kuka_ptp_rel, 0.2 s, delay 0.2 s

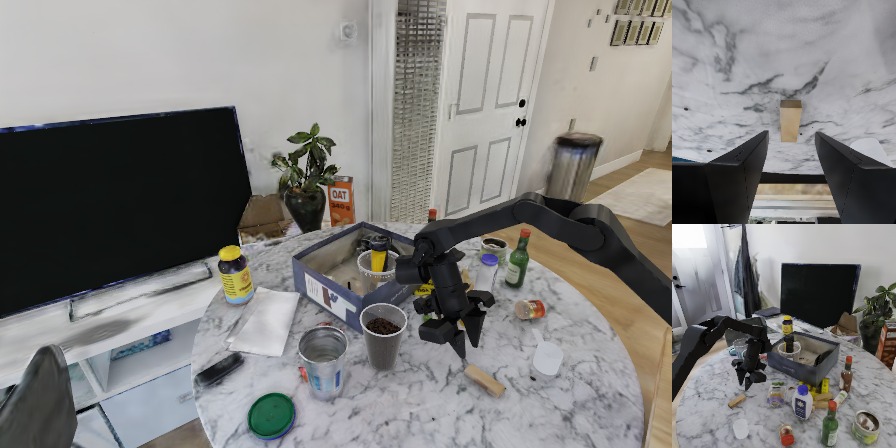R joints 9 142 108 -81 -7 13, 353 79 65, -44 5 -90, -10 -99 0, 41. Camera 164 602 604, 67 -60 -44, -69 -72 -5

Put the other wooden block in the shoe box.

PTP_REL {A1 0.07, A2 0.57, A3 -2.24, A4 3.02, A5 0.06, A6 0.17}
GRIP(41.4)
